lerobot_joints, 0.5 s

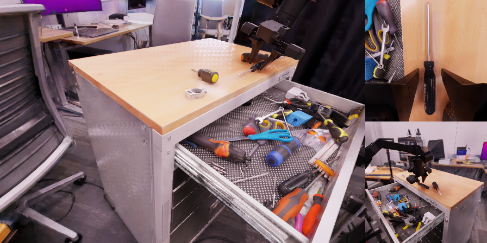R joints -2 120 108 -66 -11 -96, 456 18 26, 22 19 -96, 97 6 24, 37. Camera 170 590 200, 60 -57 -57, -66 -75 6
{"j1.pos": -1.8, "j2.pos": 119.8, "j3.pos": 108.3, "j4.pos": -65.9, "j5.pos": -11.1, "j6.pos": -95.5, "grip.pos": 43}

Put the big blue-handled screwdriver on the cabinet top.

{"j1.pos": 4.2, "j2.pos": 106.1, "j3.pos": 93.4, "j4.pos": -68.5, "j5.pos": -12.4, "j6.pos": -88.4, "grip.pos": 43}
